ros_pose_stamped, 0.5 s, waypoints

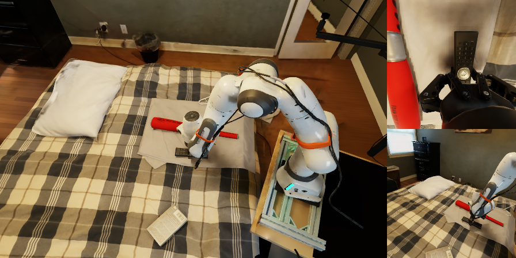R 520 21 17, 1 0 -100, -35 94 0, 50. Camera 231 620 1187, 24 -53 -81, -91 -42 0
pose: {position: {x: 0.5205, y: 0.0207, z: 0.0167}, orientation: {x: -0.177, y: 0.984, z: 0.002, w: 0.004}}
gripper: {position: 0.0496}

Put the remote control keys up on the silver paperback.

pose: {position: {x: 0.5140, y: 0.0673, z: 0.0781}, orientation: {x: -0.224, y: 0.975, z: 0.001, w: 0.004}}
gripper: {position: 0.0098}
